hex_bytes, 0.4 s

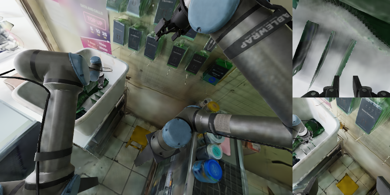R 129 227 515, -20 88 43, 92 2 40, 88. L -279 858 698, 0 100 -1, 0 1 100, 24. Camera 663, 15 80 59, 98 -19 0

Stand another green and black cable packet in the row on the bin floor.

80080080080080080000388784A7438028026ABBA9
